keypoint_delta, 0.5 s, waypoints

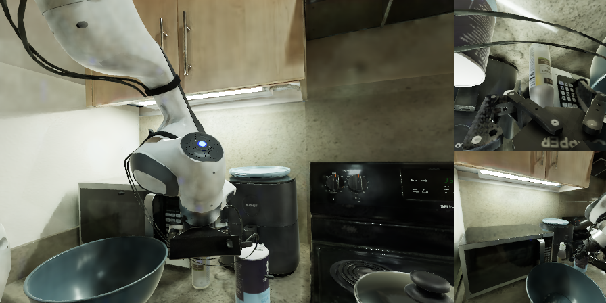R -79 255 576, -11 77 63, -99 -2 -15, 88. Camera 391, 0 1 100, 100 2 0

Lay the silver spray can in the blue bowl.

R505506507501496500509501503
